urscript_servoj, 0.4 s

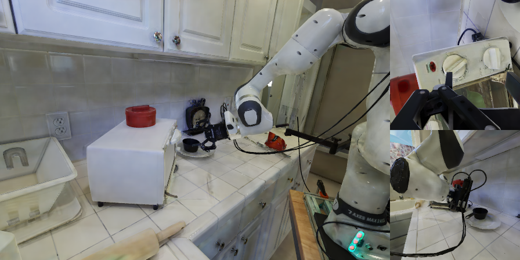R joints -8 4 -8 -140 145 141 119, 609 -114 131, 94 10 -34, -35 10 -93, 69. Camera 348 647 435, 29 -90 -31, -94 -33 6
servoj([-0.1412, 0.0775, -0.1354, -2.4430, 2.5361, 2.4595, 2.0792])
rq_move(56)

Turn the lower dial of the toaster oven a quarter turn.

servoj([-0.1391, -0.1351, -0.1351, -2.5556, 2.4697, 2.5400, 2.1366])
rq_move(0)
